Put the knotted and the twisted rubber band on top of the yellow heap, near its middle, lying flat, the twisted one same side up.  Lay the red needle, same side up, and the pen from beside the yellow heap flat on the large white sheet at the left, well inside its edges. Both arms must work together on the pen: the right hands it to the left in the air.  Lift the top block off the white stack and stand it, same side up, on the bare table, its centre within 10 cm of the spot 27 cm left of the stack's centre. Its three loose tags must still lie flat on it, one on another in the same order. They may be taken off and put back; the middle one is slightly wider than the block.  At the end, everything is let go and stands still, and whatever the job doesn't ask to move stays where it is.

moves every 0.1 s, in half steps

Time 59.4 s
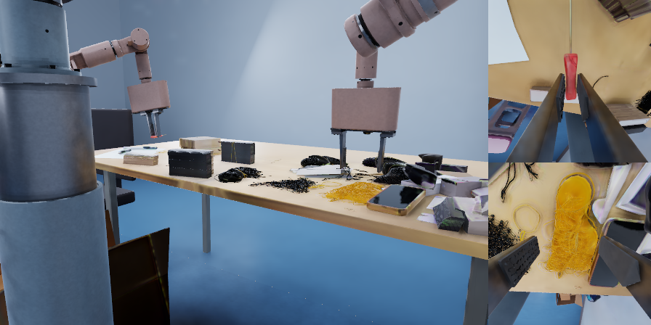C510 R574543445503600505583500444080e550476377 L419535556515599492597484480015e351476527

L417516604501490502500
L419514604501490502500
L419518602500492500500
L418524600500492500500
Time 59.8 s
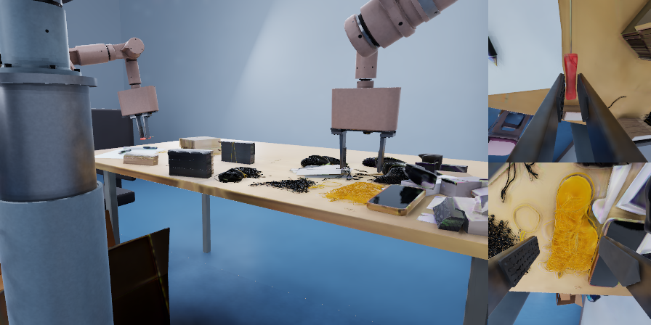C510 R574543445503600505583500444080e550476377 L403539577515599493597484484015e344470532

L420548582500492500500e491482510
L427568563e497494503
L447566537
L465554521
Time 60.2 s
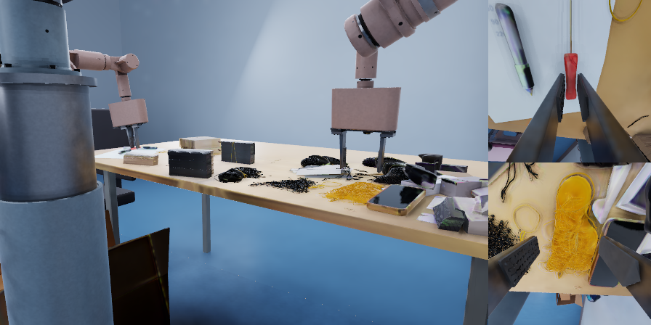C510 R574543445503600505583500444080e550476377 L389552588515599494598484487015e343468533

L484536510
L494524502
L500512500
L500504500
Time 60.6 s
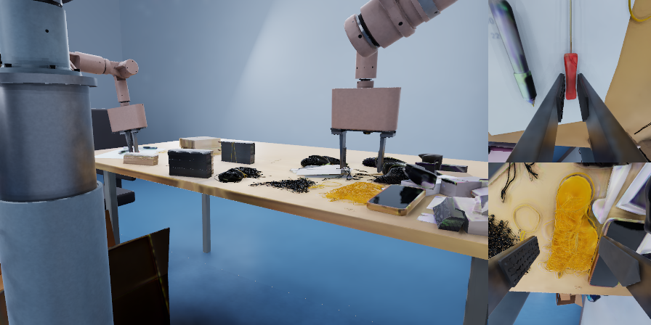C510 R574543445503600505583500444080e550476377 L388556589515599494598484487015e343468533

hold
hold
hold
L500500500500500500514
L500500500500500500513
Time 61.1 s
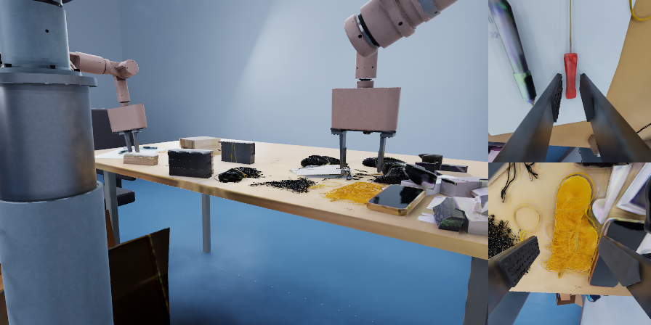C510 R574543445503600505583500444080e550476377 L388556589515599493598484487025e343468533

L500500500500500500505
hold
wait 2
L500486500
L500472500
